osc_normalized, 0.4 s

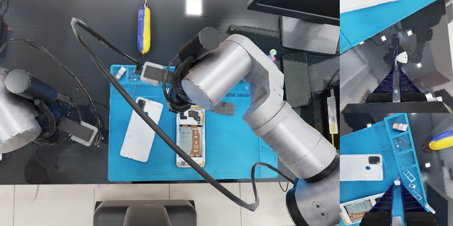R 430 -68 15, 6 24 -97, 97 -26 0, 20. L 339 199 9, -5 -11 -99, -92 40 0, 15. Camera 301 11 693, 10 -11 -99, 1 -99 11

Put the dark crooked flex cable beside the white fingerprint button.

[-0.004, 0.004, 0.057, 0.000, 0.000, 0.000, 0.59, 0.000, 0.000, 0.000, 0.000, 0.000, 0.000, 0.70]
